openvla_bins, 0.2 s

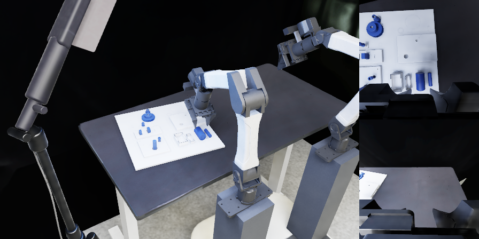R 472 -238 1446, -41 15 90, 84 -32 44, 74. L 90 23 1351, -10 54 83, 94 -21 25, 51. Camera 886, 0 -81 -58

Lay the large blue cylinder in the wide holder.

128 128 128 128 128 128 255 129 133 132 128 128 128 178
